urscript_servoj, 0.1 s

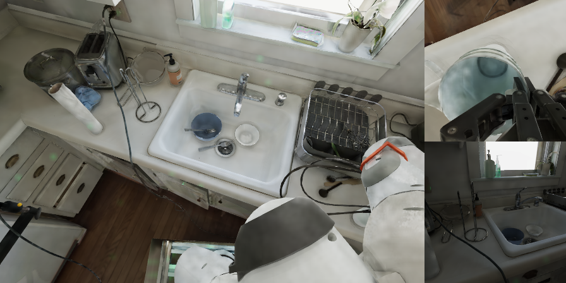R joints -24 0 -39 -125 -7 126 -20, 226 -486 151, -9 -6 -99, 61 79 -10, 6. Camera 97 35 815, 45 2 -89, 4 -100 0
servoj([-0.4203, 0.0043, -0.6780, -2.1898, -0.1180, 2.2062, -0.3564])
rq_move(236)

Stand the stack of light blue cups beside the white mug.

servoj([-0.4191, 0.0087, -0.6773, -2.2232, -0.0979, 2.2664, -0.3713])
rq_move(255)
